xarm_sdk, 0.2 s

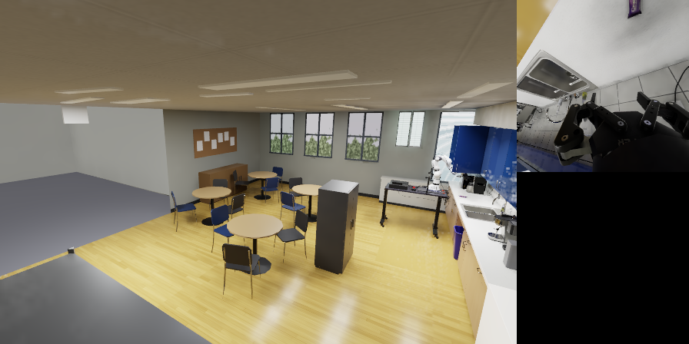R 501 -126 348, 50 -38 -78, 57 82 -4, 87. Camera -350 -6208 1535, -54 82 -21, 83 55 0
arm.set_servo_cartesian([500.8, -125.6, 348.0, -177.3, 38.8, 146.9])
arm.set_gripper_position(850)

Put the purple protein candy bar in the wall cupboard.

arm.set_servo_cartesian([493.9, -97.1, 312.8, -179.7, 39.9, 146.4])
arm.set_gripper_position(847)
